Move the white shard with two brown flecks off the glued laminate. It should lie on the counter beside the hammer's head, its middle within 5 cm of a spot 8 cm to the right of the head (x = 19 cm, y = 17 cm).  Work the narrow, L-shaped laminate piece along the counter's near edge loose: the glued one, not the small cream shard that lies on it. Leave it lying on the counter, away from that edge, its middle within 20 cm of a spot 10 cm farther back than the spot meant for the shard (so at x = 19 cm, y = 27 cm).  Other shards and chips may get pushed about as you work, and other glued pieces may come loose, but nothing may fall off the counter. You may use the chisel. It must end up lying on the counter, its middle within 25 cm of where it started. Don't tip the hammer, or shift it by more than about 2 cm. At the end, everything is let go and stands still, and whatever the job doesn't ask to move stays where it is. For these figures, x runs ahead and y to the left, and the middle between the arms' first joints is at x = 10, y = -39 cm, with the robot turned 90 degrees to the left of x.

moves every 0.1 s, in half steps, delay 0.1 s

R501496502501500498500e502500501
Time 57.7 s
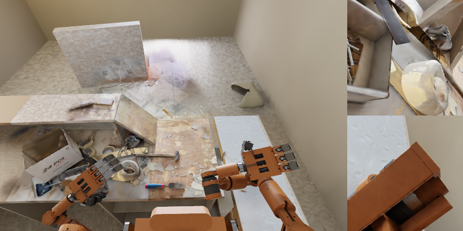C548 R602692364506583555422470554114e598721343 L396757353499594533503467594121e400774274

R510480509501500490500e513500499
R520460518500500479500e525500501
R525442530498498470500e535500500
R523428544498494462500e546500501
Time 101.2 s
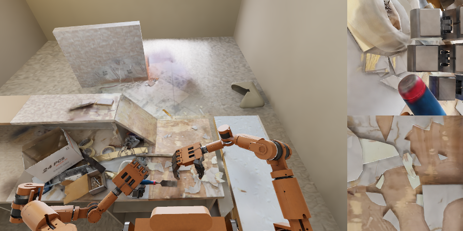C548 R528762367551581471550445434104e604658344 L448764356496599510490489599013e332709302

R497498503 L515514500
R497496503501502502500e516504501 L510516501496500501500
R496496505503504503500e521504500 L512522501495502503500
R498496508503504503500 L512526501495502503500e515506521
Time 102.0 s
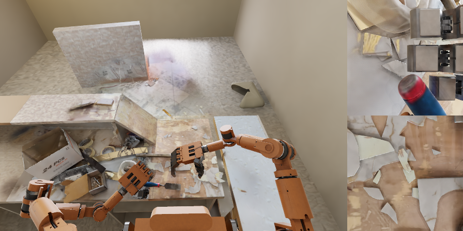C548 R526760369546584472550450430114e609658344 L454772356494600503492497600013e336714308

R497496503 L506520500
R496494505503504503500 L502516501
R495494509505504505500 L500518500
R495492509505504505500 L500510500500500500515
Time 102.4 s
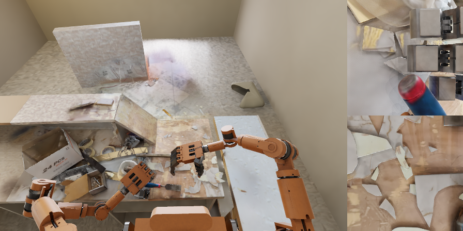C548 R526759371544586475550453427114e611657344 L455777356493600500493499600013e338715309

R493492509505504505500 L500502500500500500515
R493492509505504505500 L500498500500500500513
R493490510507504506500 L500500500500500500510e504494509
R495492511507504504500 L500498500500500500508e504492509
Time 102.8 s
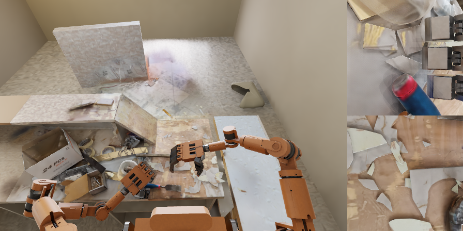C548 R524758373539589477550458424114e614657343 L455777356494600500493499600036e338715310

R495492509505506504500 L500492500500500500507
R495492509505504505500 L500484500500500500511
R496494507503502505500 L500478500500500500512
R496496505503502503500 L498478501
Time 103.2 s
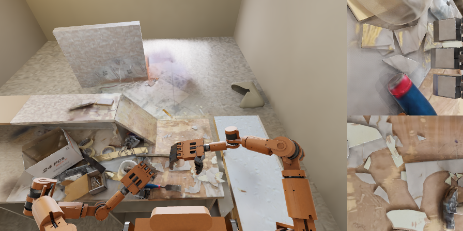C548 R523756375536591480549463421114e617657343 L455775356494600500493500600052e338714311

R497498503 L498484499
R497488503 L500482500499500502506
R497478503499500502500 L500476500499500502506
R499474504501500504500 L499472502
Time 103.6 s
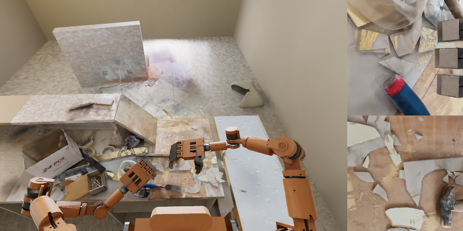C548 R523755375535592480549464420114e617658343 L455772356493600500493500600058e337712310

R499484502 L499482502
R499484504 L500480500500500500517
R499478504499500502500 L498476499500500500518
R499474504501500504500 L498472499500500500505
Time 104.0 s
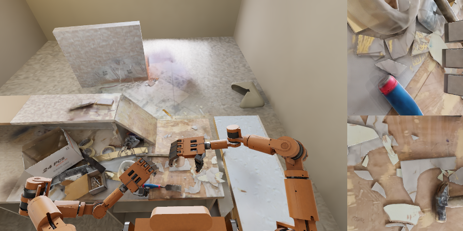C548 R523751376533592481549466420114e618656342 L455767356493600500493500600070e336710310

R499484502 L499482502e495500490
R499494502 L500494500e496508491
hold
hold
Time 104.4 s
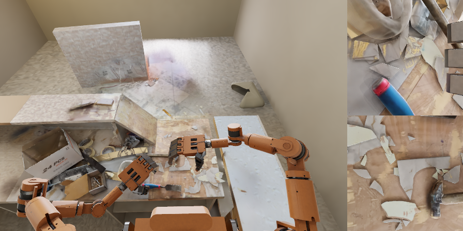C548 R522747376531593481550467420114e619654341 L455762357494600500493499600075e335709308

hold
hold
hold
hold
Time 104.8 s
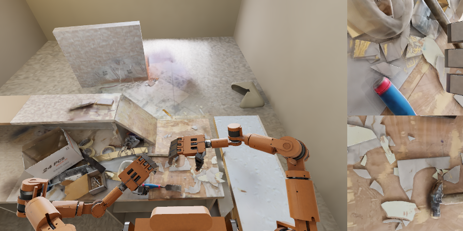C548 R522747376531593481550467420114e619654341 L455762357494600500493499600075e335709308

hold
hold
hold
hold
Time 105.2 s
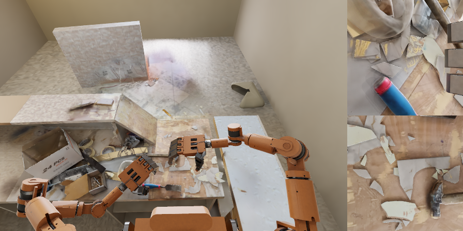C548 R522747376531593481550467420114e619654341 L455763356493600500493500600075e335709308

hold
hold
hold
hold
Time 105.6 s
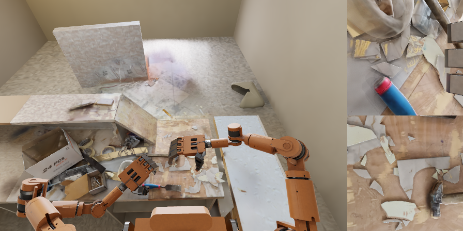C548 R522747376531593481550467420114e619654341 L455763356493600500493500600075e335709308

done
